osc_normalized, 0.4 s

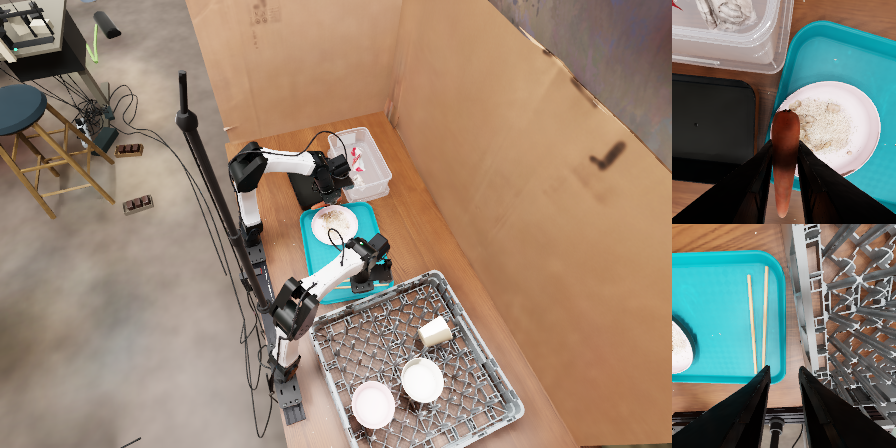R 309 -89 150, 4 4 -100, -14 -99 -4, 27. L 337 295 103, 21 4 -98, 12 -99 -2, 25. Camera 91 -505 1277, 16 50 -85, 95 -31 0

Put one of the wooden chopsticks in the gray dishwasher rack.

[-0.032, 0.383, -0.310, -0.038, 0.027, 0.002, 0.40, -0.087, 0.438, -0.124, -0.002, -0.033, 0.033, 1.00]
